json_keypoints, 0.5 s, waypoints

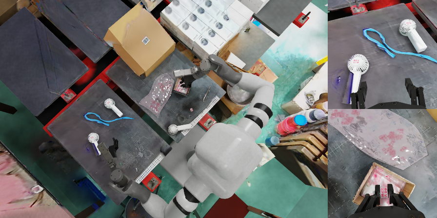R 393 -228 71, 29 41 -87, 81 -58 0, 14. L 462 319 107, 77 -24 -59, -29 -96 1, 72. Camera 177 160 1357, 15 -15 -98, -74 -68 0
{"right": {"points": [358.3, -277.0, 175.0, 379.3, -218.3, 71.1, 407.0, -238.2, 71.1]}, "left": {"points": [370.4, 348.3, 178.6, 449.0, 275.2, 107.8, 476.0, 363.5, 106.8]}}

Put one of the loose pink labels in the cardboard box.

{"right": {"points": [359.3, -276.0, 143.1, 380.0, -217.6, 38.9, 407.3, -237.3, 38.8]}}
